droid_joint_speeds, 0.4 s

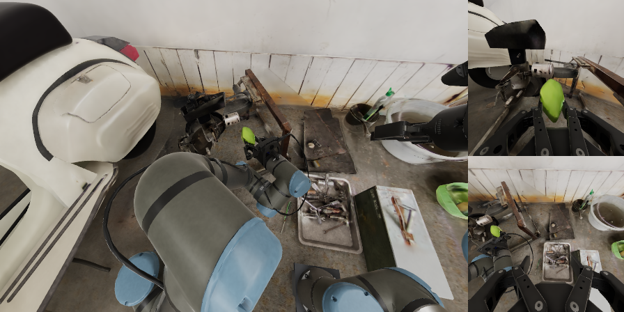R joints -72 -54 -112 -77 83 16, 376 -336 620, 49 1 -87, -1 -100 -1, 87. L joints -128 -124 -116 7 155 307, 528 7 357, 77 55 -31, 59 -80 5, 42. Camera 101 -3 953, 49 11 -86, 13 -99 -5

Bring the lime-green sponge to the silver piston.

[0.00, 0.00, 0.00, 0.00, 0.00, 0.00, 0.01, 0.00, 0.00, 0.00, 0.02, -0.01, 0.01, 0.98]
